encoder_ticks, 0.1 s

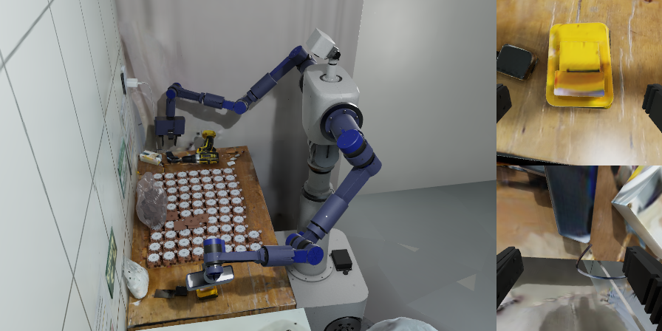R joints -42 92 112 -55 -14 93 -118, 710 -390 80, 14 3 -99, 97 20 14, 58. L joints 38 61 -85 -53 -60 105 84, 543 578 95, 10 -57 -82, -99 -17 -1, 81. Camera 515 1619 1291, -9 -82 -56, -99 11 0
1569,3093,3320,1424,1892,3101,700,58,2485,2739,1081,1440,1371,3246,3000,81

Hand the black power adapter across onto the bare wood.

1560,3094,3324,1426,1895,3092,705,54,2489,2741,1080,1440,1371,3244,2999,82
